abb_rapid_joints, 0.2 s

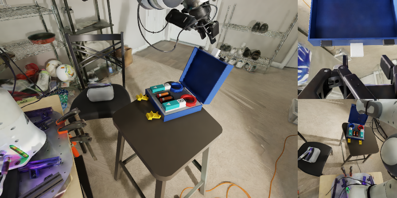R joints -16 21 12 -104 -13 159 13, 775 -75 247, 58 -8 -81, 14 99 0, 56. Camera 223 -494 441, 41 65 -64, 86 -52 3
MoveAbsJ [-16.4,20.8,11.6,-103.9,-12.5,159.5,13.0], vmax, fine, tool0;
g_MoveTo 56.0;

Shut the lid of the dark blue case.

MoveAbsJ [-15.1,27.0,10.5,-96.0,-13.9,156.7,13.2], vmax, fine, tool0;
g_MoveTo 55.8;
